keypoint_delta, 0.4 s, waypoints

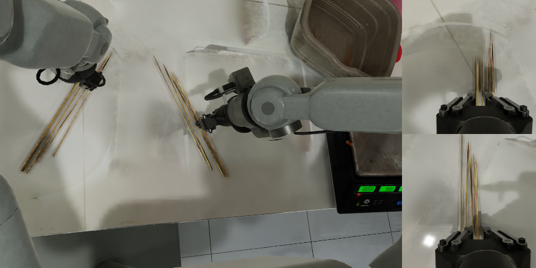R 325 830 284, -9 98 15, 87 0 50, 17. L 33 830 342, 7 98 16, 92 -1 -40, 16. Camera 841, 35 89 28, 93 -37 0

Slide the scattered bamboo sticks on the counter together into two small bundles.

R500498500515501510484501492 L500498501485501506515500494
